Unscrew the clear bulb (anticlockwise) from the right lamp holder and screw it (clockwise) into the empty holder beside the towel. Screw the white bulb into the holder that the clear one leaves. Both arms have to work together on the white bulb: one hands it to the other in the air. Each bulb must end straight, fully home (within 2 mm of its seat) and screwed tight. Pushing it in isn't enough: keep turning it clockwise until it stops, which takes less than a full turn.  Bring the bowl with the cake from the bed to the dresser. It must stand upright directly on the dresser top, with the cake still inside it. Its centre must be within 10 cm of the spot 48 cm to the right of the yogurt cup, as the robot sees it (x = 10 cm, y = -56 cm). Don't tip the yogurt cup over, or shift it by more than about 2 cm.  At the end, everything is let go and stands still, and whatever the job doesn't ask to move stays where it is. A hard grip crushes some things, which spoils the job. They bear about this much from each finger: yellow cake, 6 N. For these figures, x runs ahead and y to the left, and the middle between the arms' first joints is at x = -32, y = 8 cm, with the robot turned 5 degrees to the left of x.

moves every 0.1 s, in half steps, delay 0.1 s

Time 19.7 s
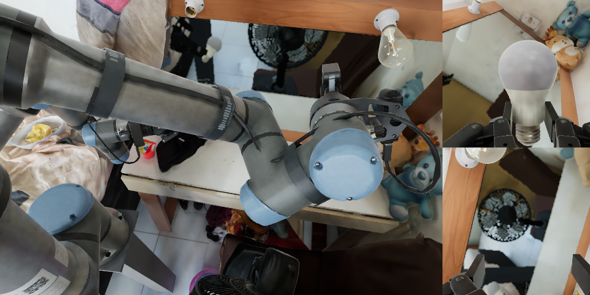C555 R554596353529545585517585449088 L468657391598497519514582445035

hold
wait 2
R510494504504500501500
R538472515511502498500
R576446529521502493500
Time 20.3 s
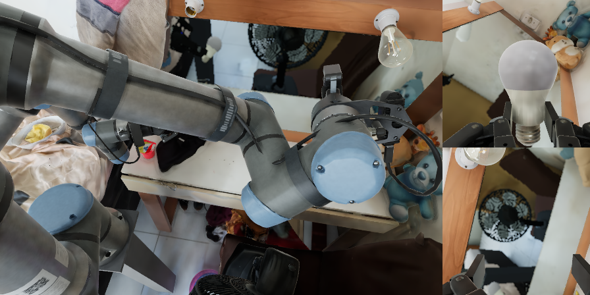C555 R555595353529544585517585451088 L468657391598497519514582445035

R607428540531500487500
R620426545537498486500
R616434544539494484500
R601454537539490486500
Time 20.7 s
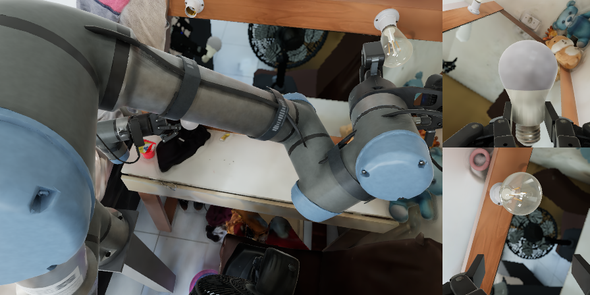C555 R574583360531524592523592468088 L468657391598497519514582445035

R580480530535484486500
R559506522529482487500
R540526515522482488500
R523534508516486491500
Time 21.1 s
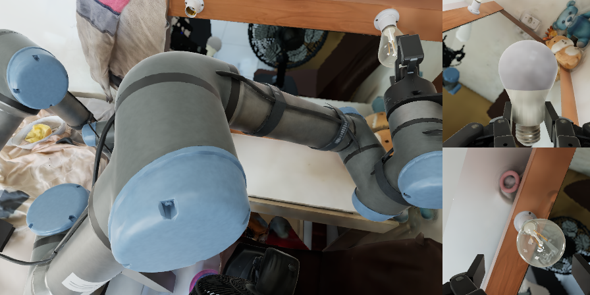C555 R588580366524502597534594490088 L468657391598497519514582445035

R510528504509490495500
R504514501
R500504500
hold
